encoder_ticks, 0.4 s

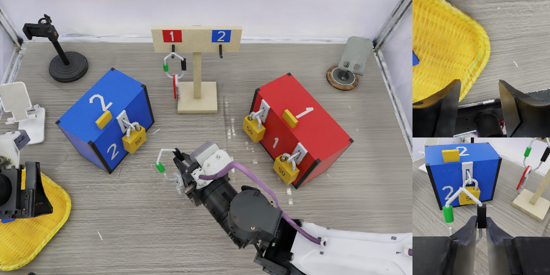R joints 63 86 30 55 25 -5, 250 33 186, 78 62 -1, 62 -78 8, 10. L joints 22 63 45 -57 19 20, 185 333 103, 34 -21 -92, -4 -98 21, 51. Camera 5 0 720, 48 -2 -88, -1 -100 2
2770,3024,2393,2669,2336,1993,10,2299,2766,2562,1399,2260,2274,51

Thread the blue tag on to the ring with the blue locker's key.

2770,3024,2393,2669,2336,1993,0,2411,2828,2583,1423,2160,2285,52
